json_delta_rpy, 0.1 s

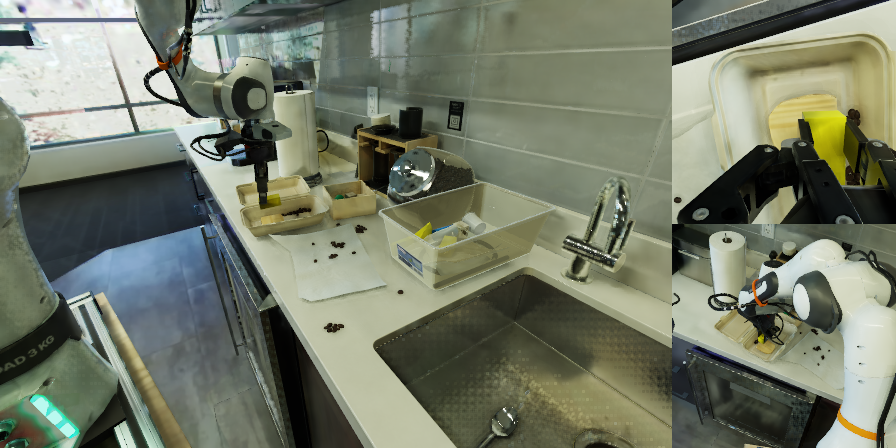R 518 308 252, -8 5 -100, 54 84 0, 28. Camera 82 -448 593, 61 65 -46, 71 -70 -6

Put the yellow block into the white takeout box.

{"arm": {"position": {"x": 1.1, "y": 0.7, "z": -1.4}, "rotation": {"roll": 0.1, "pitch": -0.2, "yaw": 0.0}, "grip": 0.00}}
